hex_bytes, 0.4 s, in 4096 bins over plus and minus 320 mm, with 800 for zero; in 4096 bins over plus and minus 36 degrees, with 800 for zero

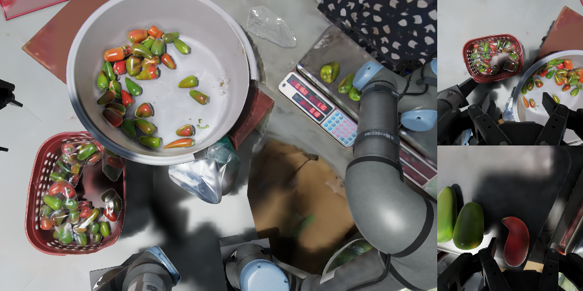R 628 964 320, 0 100 0, 93 0 -36, 69. L -365 640 148, 1 100 3, 20 -3 98, 88. Camera 1290, 9 98 18, 100 -9 0

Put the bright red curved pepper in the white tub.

7FA80080F800800800B3280080080080080080000B
